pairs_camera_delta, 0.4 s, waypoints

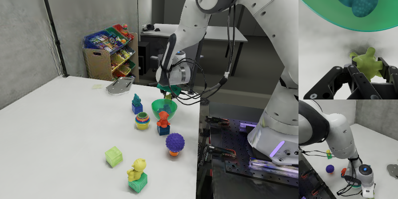R 125 -9 1111, -6 68 73, -91 -35 24, 44. Camera 640, 0 -84 -54

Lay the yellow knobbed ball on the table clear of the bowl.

position x=-1 y=+0 z=+2 rotation rx=+0.2 ry=-0.4 rz=+0.0 grip=-39
